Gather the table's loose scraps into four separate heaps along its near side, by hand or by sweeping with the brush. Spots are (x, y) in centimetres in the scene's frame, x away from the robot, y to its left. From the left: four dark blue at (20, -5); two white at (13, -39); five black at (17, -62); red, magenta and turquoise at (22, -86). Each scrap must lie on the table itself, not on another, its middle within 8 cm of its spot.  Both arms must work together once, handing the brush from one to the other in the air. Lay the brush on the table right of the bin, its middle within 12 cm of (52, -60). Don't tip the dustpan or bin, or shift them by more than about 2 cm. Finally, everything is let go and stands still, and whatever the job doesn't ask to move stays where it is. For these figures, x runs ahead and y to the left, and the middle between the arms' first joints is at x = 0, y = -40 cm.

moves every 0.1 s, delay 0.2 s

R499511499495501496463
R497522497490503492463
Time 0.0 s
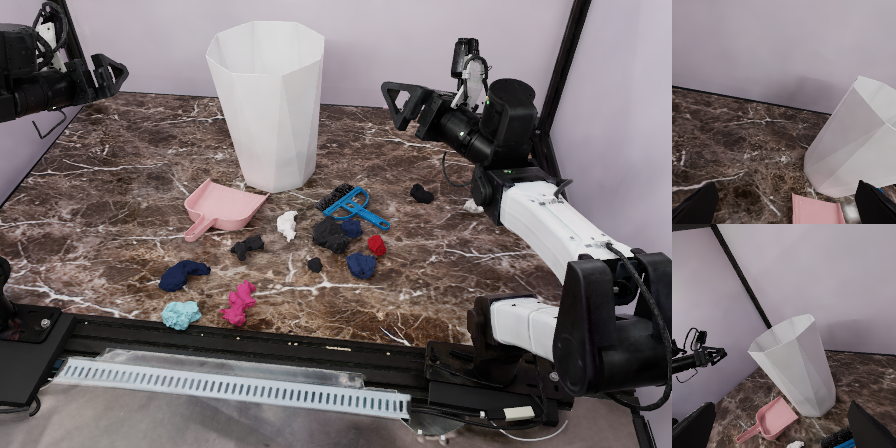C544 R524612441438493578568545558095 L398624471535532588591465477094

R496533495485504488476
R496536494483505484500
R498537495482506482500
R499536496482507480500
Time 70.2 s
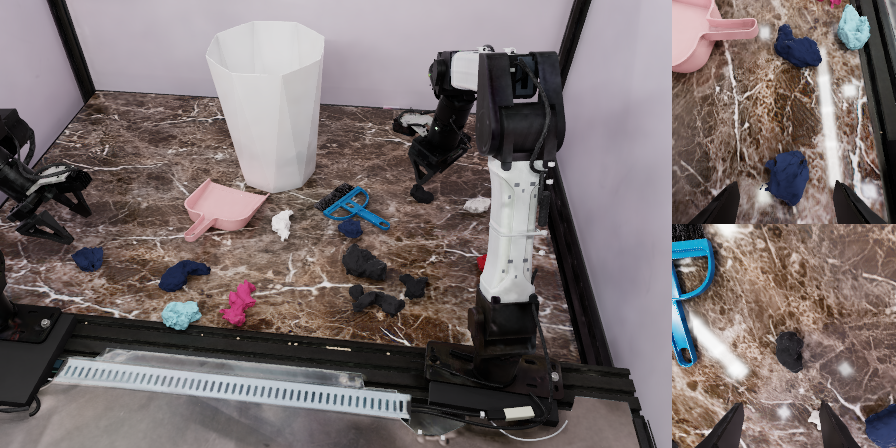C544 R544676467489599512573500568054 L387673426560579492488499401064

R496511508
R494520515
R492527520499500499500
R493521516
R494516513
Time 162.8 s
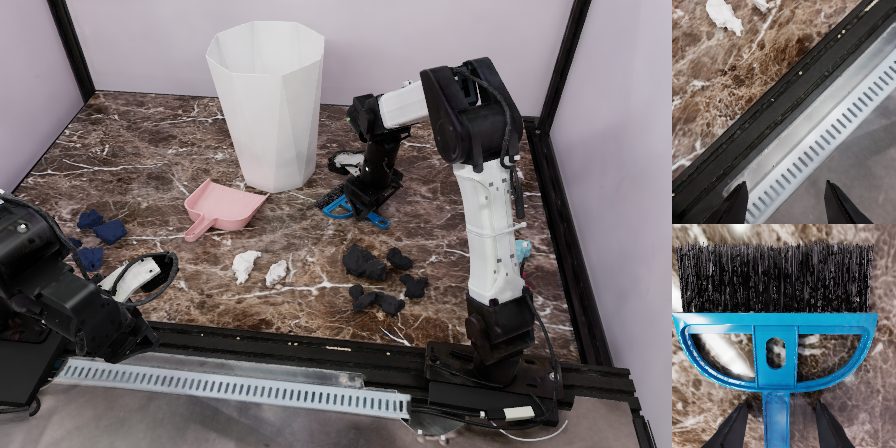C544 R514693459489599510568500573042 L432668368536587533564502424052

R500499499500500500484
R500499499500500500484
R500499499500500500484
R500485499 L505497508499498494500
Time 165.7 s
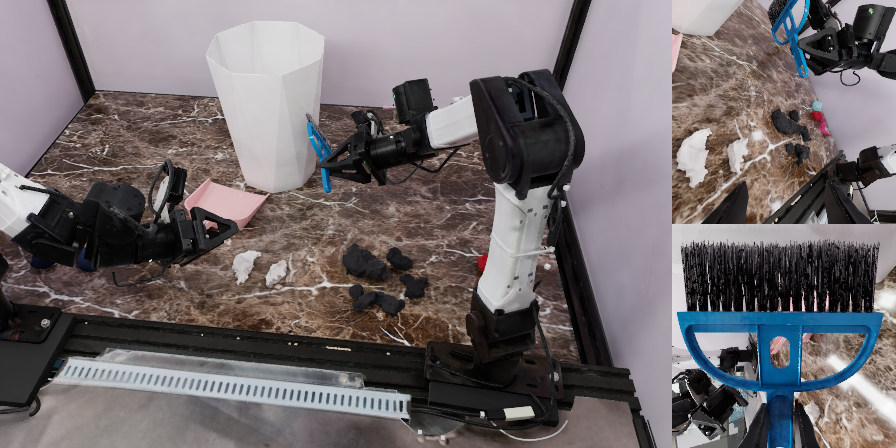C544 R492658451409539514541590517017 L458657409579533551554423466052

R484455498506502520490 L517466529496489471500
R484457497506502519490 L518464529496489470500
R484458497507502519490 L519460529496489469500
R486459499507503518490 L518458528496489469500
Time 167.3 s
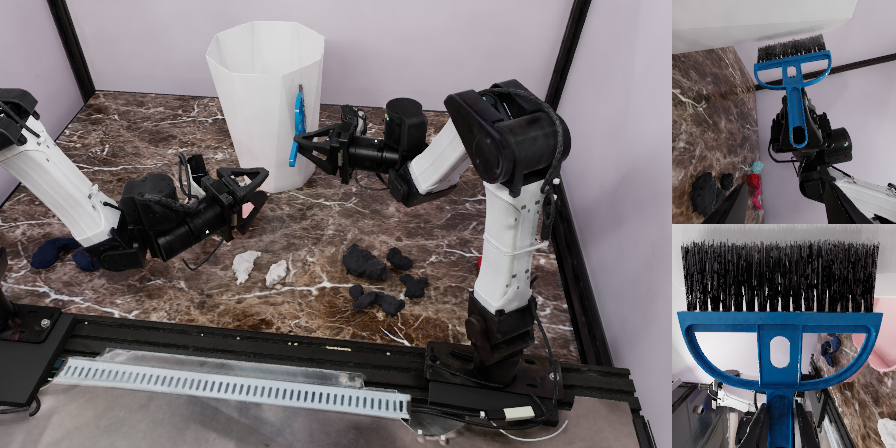C544 R481643449403500525503600508017 L471647427572499569513402485052

R499486501506501503490 L501482506500498492500
R499487500506501503490 L501483506500498492500
R499488500506501503490 L502483506500499492500
R499489500506500502490 L501485505501499493500
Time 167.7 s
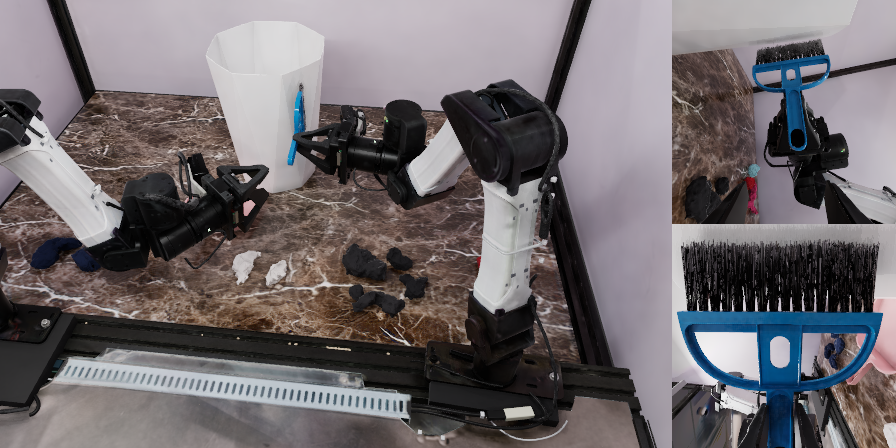C544 R480643449404499526501600508017 L471646428571497570511402485052

R500492500504500502490 L500491504501499496500
R500495500 L500496501
R500496500
hold
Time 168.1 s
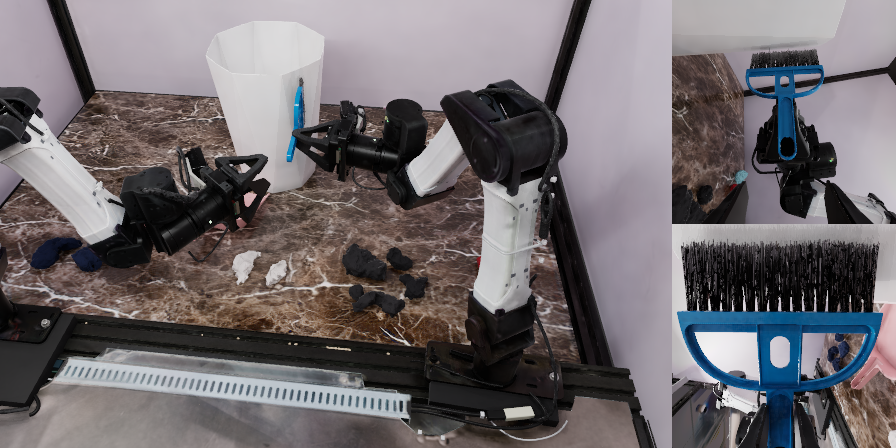C544 R480640449404496527499599512017 L471642430570492571504401485052

L501502499
L501502499
L501502499
hold
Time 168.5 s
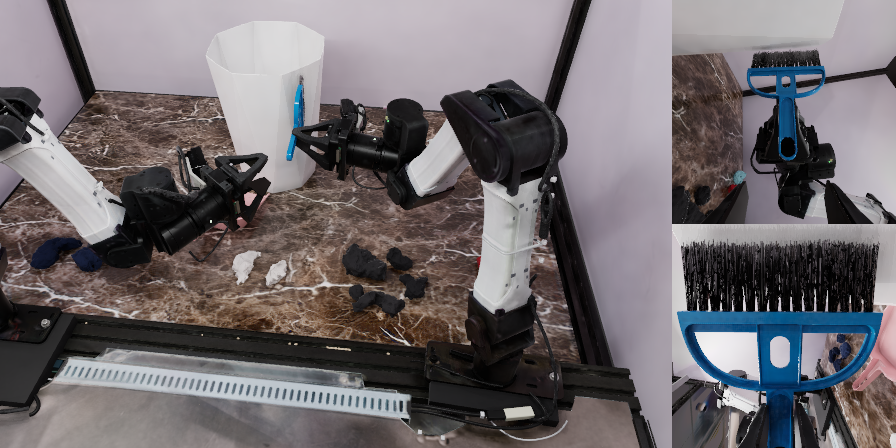C544 R480640449404495527498599513017 L471642430570492571504401485052

hold
L508498508500500500500
L514496515
L517495520499500499500
L516499519
L512504511499502502500
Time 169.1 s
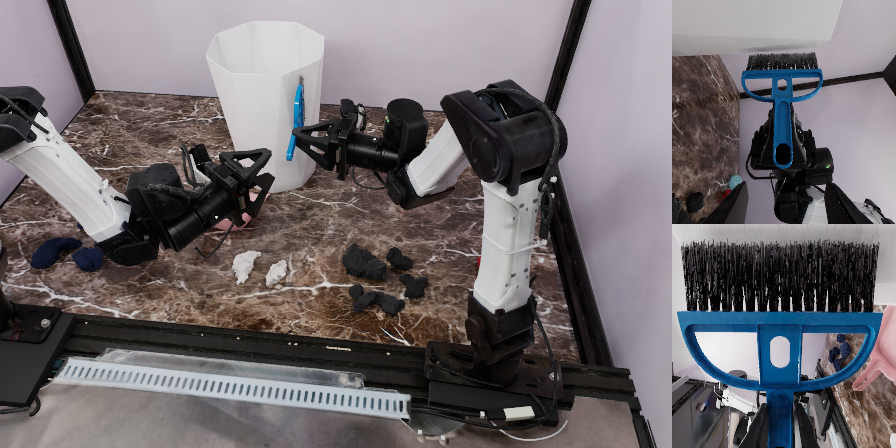C544 R480640449404495527498599513017 L473640432568490573502401485052

L512506506498503502500
L511507505498503502500
L511505506498503502500
L510505507498503502500
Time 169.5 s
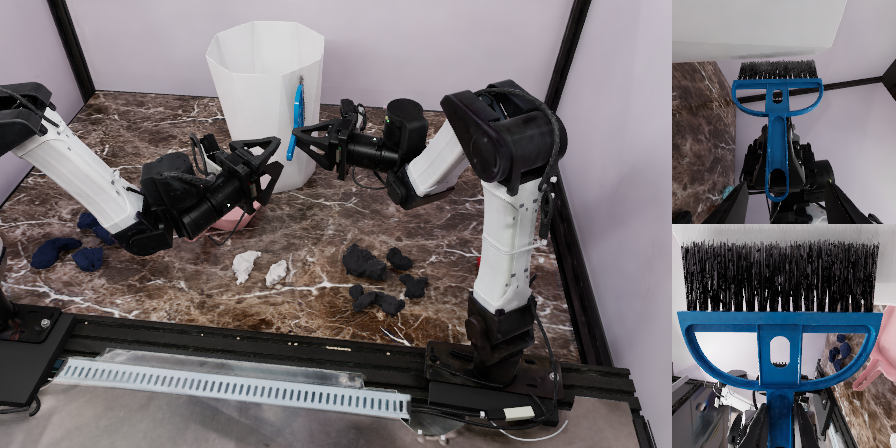C544 R480640449404495527498599513017 L476639437567489574501401484052

L509505507498503502500
L510505506498503502500
L510506506498503502500
L508506504498503501500
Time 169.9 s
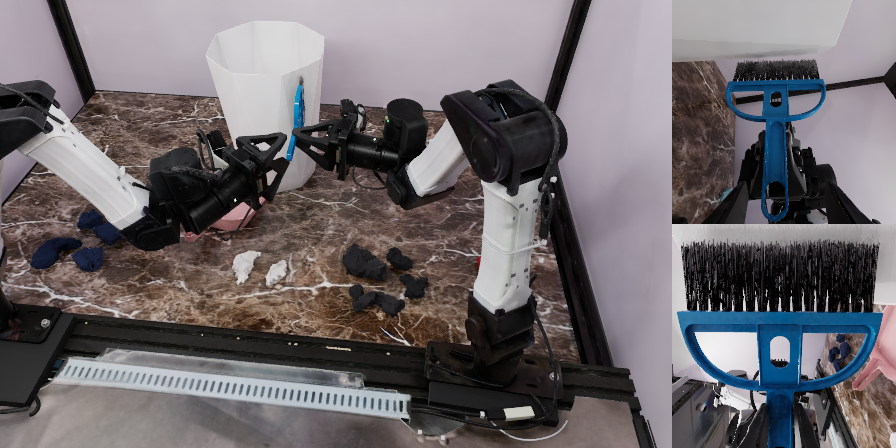C544 R480640449404495527498599513017 L479638439567490573502401484052

L505506502498503501500
L504506500498503501500
L503505500498502501500
L503505500498502501500
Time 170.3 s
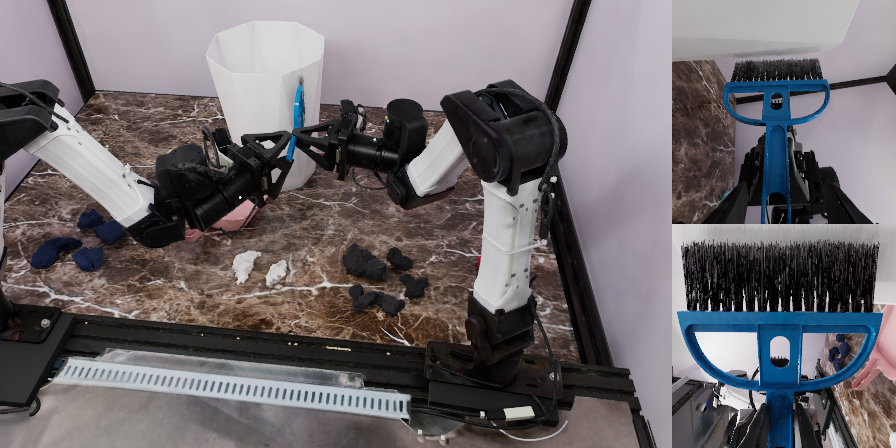C544 R480640449404495527499599512017 L480639441567490573502401485052

L503505500
L502504500
L502503500
L501502500
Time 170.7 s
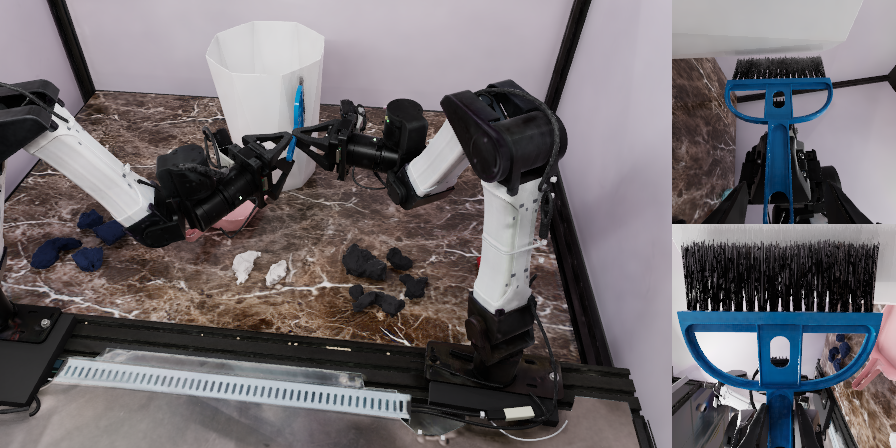C544 R480640449404495527499599512017 L480639441568491573502401486052

hold
hold
L500499500501500500460
L499499500501500500460
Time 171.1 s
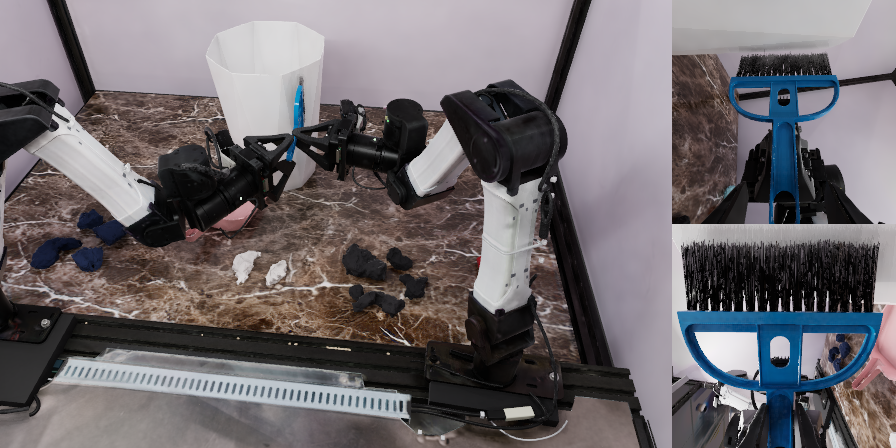C544 R480640449404495527499599512017 L481640440569492572503401487052

L499499500501500500462
L499498500501500500483
L499499500501500500483
L499498500501500500483
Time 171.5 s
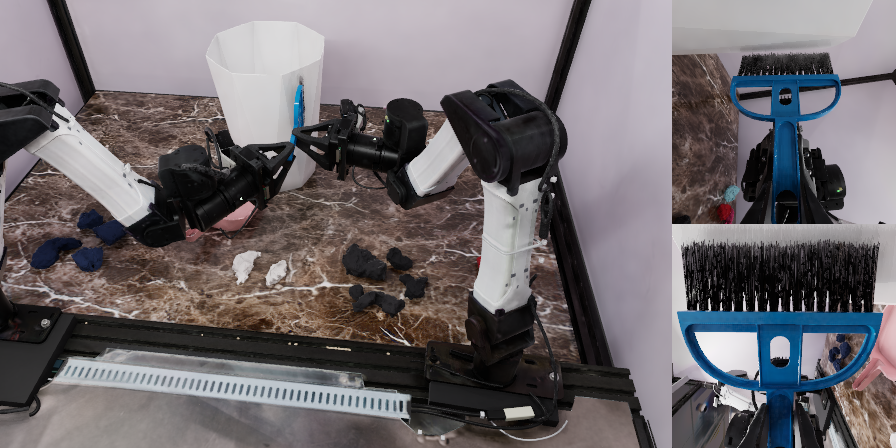C544 R480640449404495527498599512017 L481640440569492572503401487018

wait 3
R500500500501500500534
R500500500500500499534
R515499496500502499530
R529499493500504499500
R540500490500505499500
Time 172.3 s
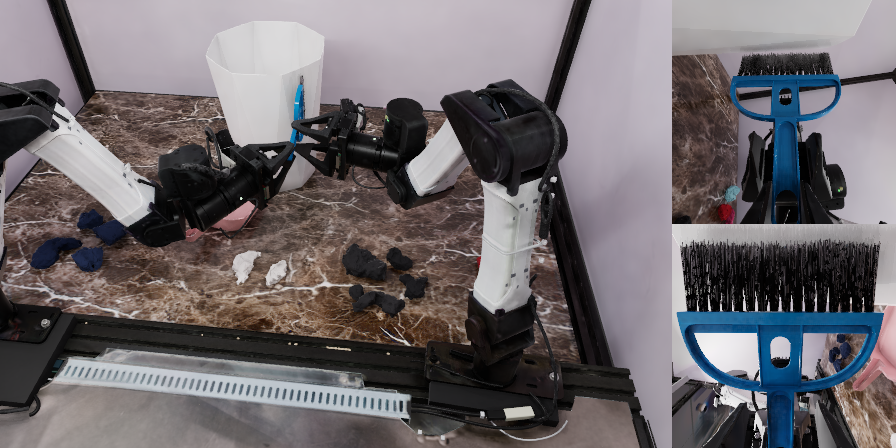C544 R480639449404495527498599513048 L481640441569492572503401486018

R543506490498507499500 L508504506502500507490
R539509491497507498500 L516510513505501515490
R530509491497505498500 L524515519508502522490
R526508493497505498500 L529522522509502528490
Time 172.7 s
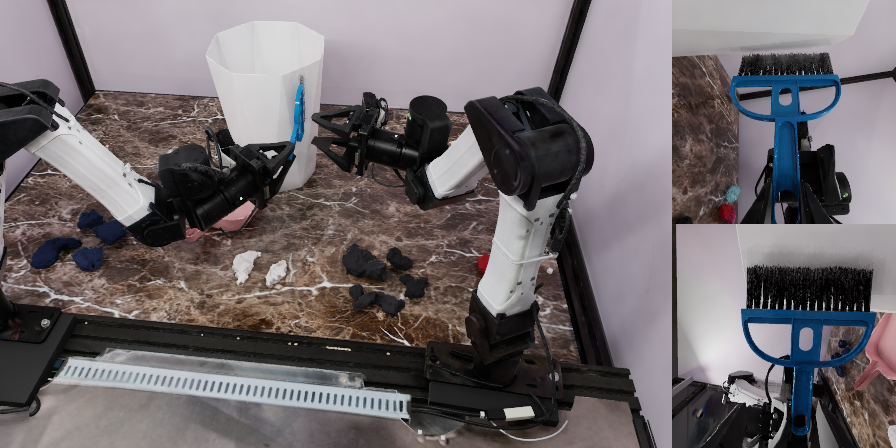C544 R490635447406493533498599516049 L481640441569492572505401485018

R524510494496505498500 L530529521509503532490
R523514495494505498500 L529532519508503533490
R523515495494505498500 L529533519508504534490
R523514495494505498500 L527534519508503534490
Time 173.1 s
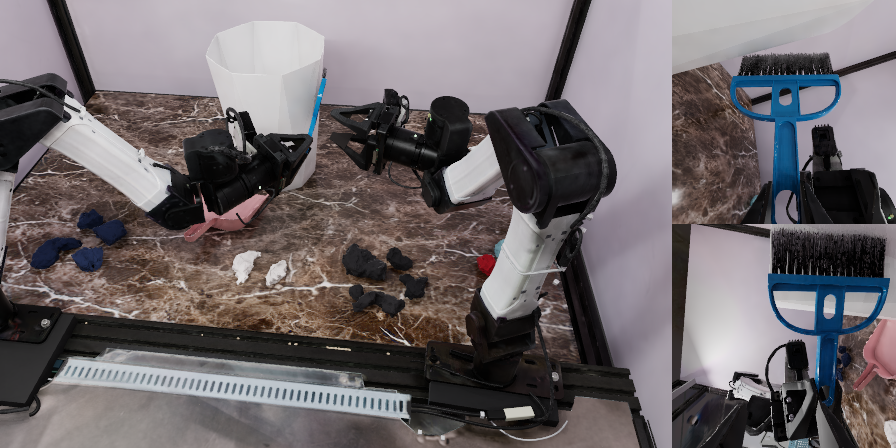C544 R497631445408491538498598519049 L489642448571500571524406476018

R523514495493505498500 L526535519509503534490
R523514495493505498500 L524536520509503534490
R523514495493505498500 L522537520509503534490
R523516496492505498500 L521537520508504534490
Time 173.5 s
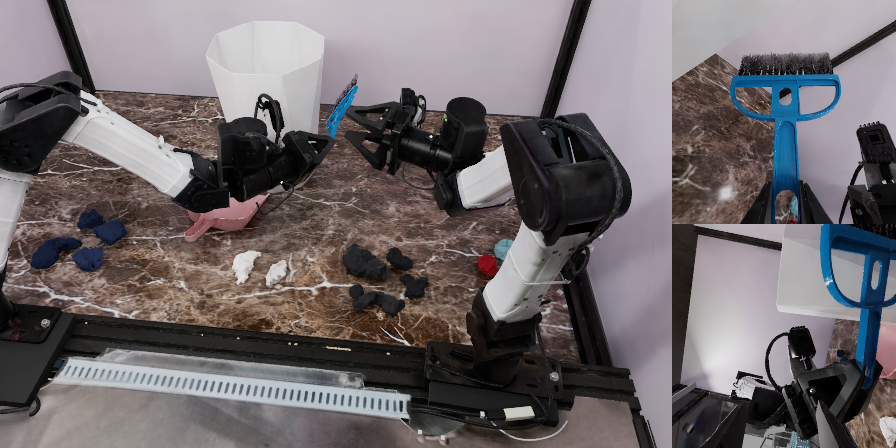C544 R504629444410491542499598520049 L497648455571513569547418467018

R522517496492505499500 L517538520507505534490
R522518496492504499500 L514540520506507534490
R521518495492504499500 L510543519506508534490
R522517496491504499500 L507545518505509534490
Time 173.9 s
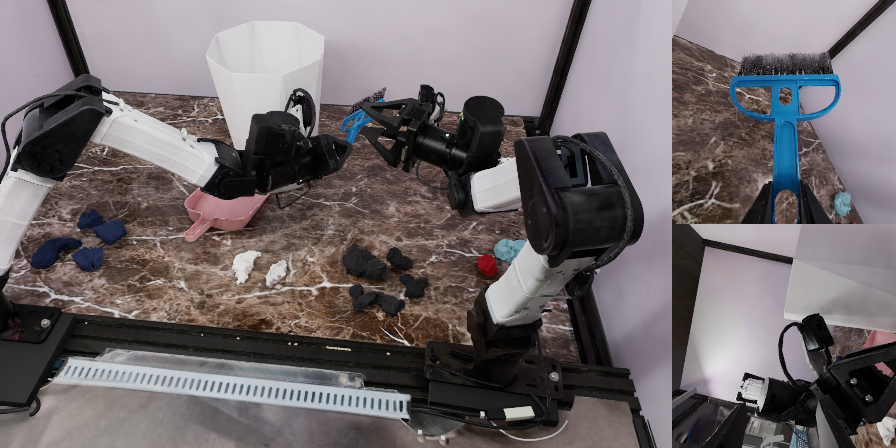C544 R510627443412491547501598521049 L505656461569526568565437458018

R521516495491505499500 L506547515505510534490
R521516495491505500500 L506547513504510533490
R521518495490505500500 L506546511504510533490
R522519497490504500500 L505546510504510533490
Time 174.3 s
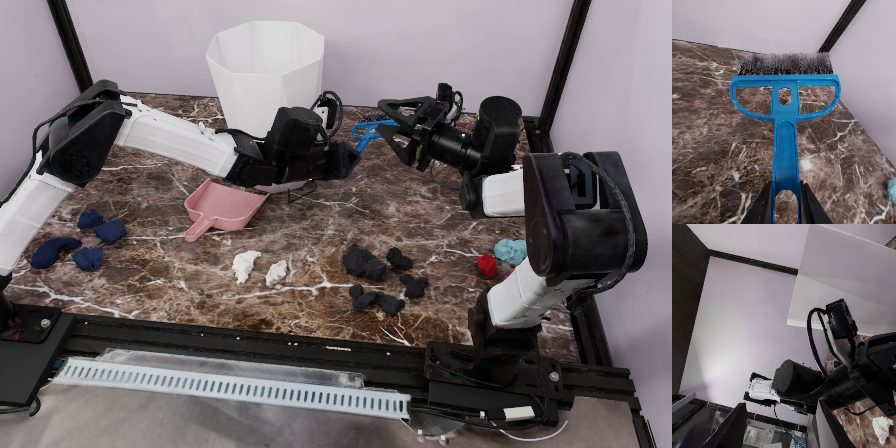C544 R516624442415490552502598522049 L508666468565540564576460449018

R522519497490504500500 L503545509504509532490
R521519497490504500500 L500543507504509531490
R514521497490502501500 L496533504502506524490
R512521497490502501500 L494530503501503518490
